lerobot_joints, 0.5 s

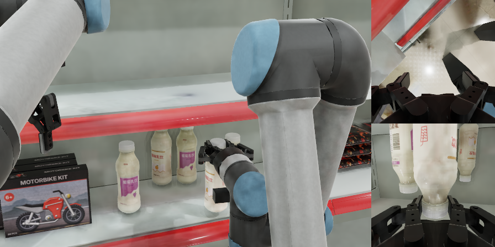R joints -183 -69 145 -255 -96 180, 500 -180 192, 99 -15 -2, 15 99 0, 37. L joints -203 -116 101 -74 -90 18, 322 270 315, -1 -1 -100, -65 -76 1, 85. Camera -487 257 610, 89 -32 -32, -34 -94 0
{"right_j1.pos": -183.5, "right_j2.pos": -68.9, "right_j3.pos": 145.0, "right_j4.pos": -255.3, "right_j5.pos": -95.5, "right_j6.pos": 179.9, "right_grip.pos": 44, "left_j1.pos": -203.1, "left_j2.pos": -115.7, "left_j3.pos": 100.6, "left_j4.pos": -74.5, "left_j5.pos": -90.4, "left_j6.pos": 18.0, "left_grip.pos": 100}

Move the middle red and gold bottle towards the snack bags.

{"right_j1.pos": -216.2, "right_j2.pos": -70.3, "right_j3.pos": 149.4, "right_j4.pos": -258.1, "right_j5.pos": -64.1, "right_j6.pos": 179.5, "right_grip.pos": 1, "left_j1.pos": -203.1, "left_j2.pos": -115.7, "left_j3.pos": 100.6, "left_j4.pos": -74.5, "left_j5.pos": -90.4, "left_j6.pos": 18.0, "left_grip.pos": 100}
